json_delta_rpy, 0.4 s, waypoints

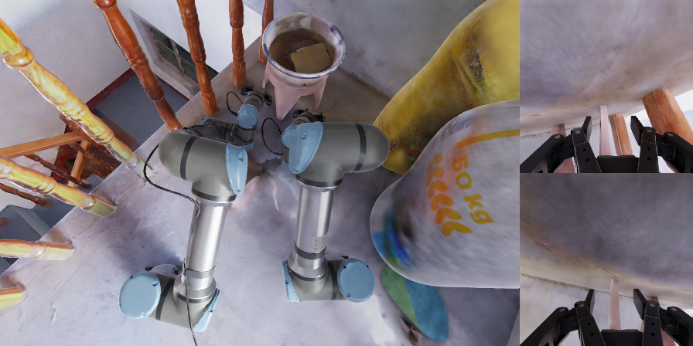R 684 -318 41, 67 -48 -56, 46 87 -18, 62. L 807 -75 46, 80 -19 -56, 34 92 17, 62. Camera 71 5 992, 33 -6 -94, -6 -100 5

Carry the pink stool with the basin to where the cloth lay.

{"right": {"position": {"x": 61.4, "y": -31.3, "z": -11.6}, "rotation": {"roll": 0.0, "pitch": 0.0, "yaw": -0.5}}, "left": {"position": {"x": 53.4, "y": -28.0, "z": -12.0}, "rotation": {"roll": 0.1, "pitch": 0.0, "yaw": 0.0}}}
